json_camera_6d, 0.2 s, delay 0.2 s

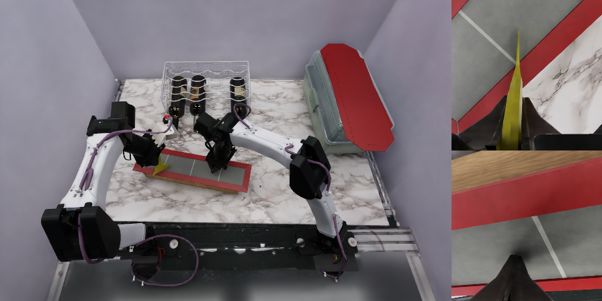R -40 68 845, -10 44 89, 85 50 -15, 0. L -236 33 783, 42 23 88, 55 70 -45, 7. Camera 852, 0 -49 -87
{"right": {"position": [-0.040, 0.068, 0.845], "rotation": [0.515, -0.745, 0.425, 0.851, 0.504, -0.148], "gripper": 0.000}, "left": {"position": [-0.236, 0.033, 0.783], "rotation": [0.718, -0.674, -0.172, 0.552, 0.703, -0.449], "gripper": 0.007}}

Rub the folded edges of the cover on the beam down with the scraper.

{"right": {"position": [-0.037, 0.075, 0.853], "rotation": [0.513, -0.749, 0.420, 0.855, 0.490, -0.171], "gripper": 0.000}, "left": {"position": [-0.236, 0.010, 0.759], "rotation": [0.715, -0.679, -0.167, 0.560, 0.699, -0.445], "gripper": 0.000}}
